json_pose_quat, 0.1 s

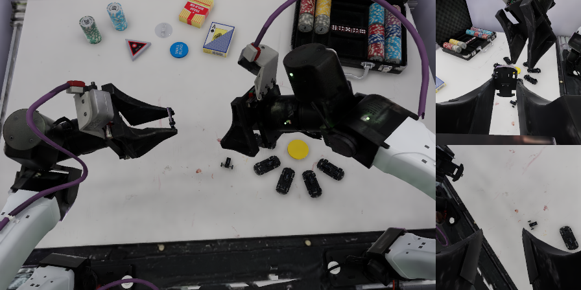R 238 -18 215, 32 77 -55, 72 -58 -40, 59. L 243 97 260, 21 -97 8, -98 -21 -2, 28. Camera -24 28 803, 37 -2 -93, -7 -100 0
{"right": {"position": [0.238, -0.018, 0.215], "rotation": [0.353, -0.829, -0.297, -0.318], "gripper": 0.059}, "left": {"position": [0.243, 0.097, 0.260], "rotation": [0.456, 0.523, -0.432, 0.576], "gripper": 0.028}}

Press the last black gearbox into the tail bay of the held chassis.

{"right": {"position": [0.246, -0.026, 0.133], "rotation": [0.212, -0.952, -0.106, -0.194], "gripper": 0.060}, "left": {"position": [0.240, 0.108, 0.236], "rotation": [0.451, 0.549, -0.430, 0.556], "gripper": 0.000}}
